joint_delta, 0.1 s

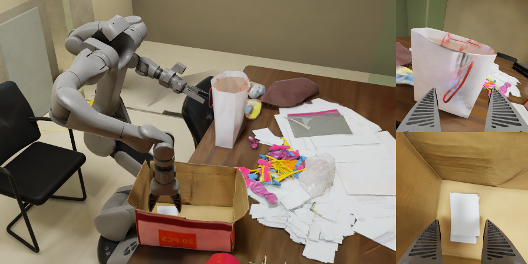R joints 69 -82 -166 -114 3 -4 65, 361 -365 75, -7 8 -99, 92 38 -3, 101. L joints 159 -18 -8 -166 -19 13 -16, 298 266 215, 93 2 -36, 14 -94 30, 119. Camera 902 -1456 1265, -29 77 -56, 94 35 0

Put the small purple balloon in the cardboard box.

R534486496498503507529501 L500500500500500500500499
